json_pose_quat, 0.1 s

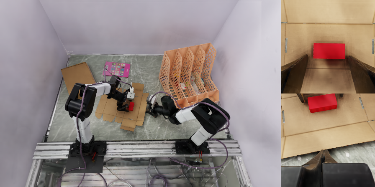R 239 -40 19, 36 81 -47, 92 -40 1, 0. L 282 75 21, -17 -77 -61, -98 21 0, 81. Camera -183 45 949, 51 -5 -86, -2 -100 4
{"right": {"position": [0.239, -0.040, 0.019], "rotation": [0.280, -0.716, -0.470, -0.433], "gripper": 0.000}, "left": {"position": [0.282, 0.075, 0.021], "rotation": [0.342, 0.564, -0.699, 0.275], "gripper": 0.081}}

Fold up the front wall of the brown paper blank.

{"right": {"position": [0.243, -0.029, 0.035], "rotation": [0.292, -0.708, -0.489, -0.417]}, "left": {"position": [0.279, 0.077, 0.014], "rotation": [0.340, 0.563, -0.704, 0.268]}}
